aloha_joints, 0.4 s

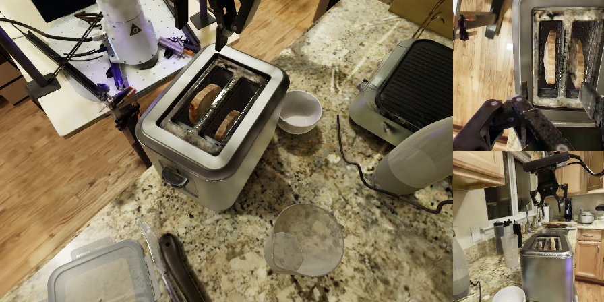R joints -1 -12 -3 -112 -4 96 68, 474 -48 315, -11 -4 -99, 94 32 -12, 59. Camera 727 -213 549, -36 29 -89, 63 77 0
[-0.014, -0.202, -0.052, -1.963, -0.071, 1.680, 1.186, 0.67]

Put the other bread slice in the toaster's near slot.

[-0.014, -0.202, -0.054, -1.980, -0.067, 1.694, 1.184, 0.68]
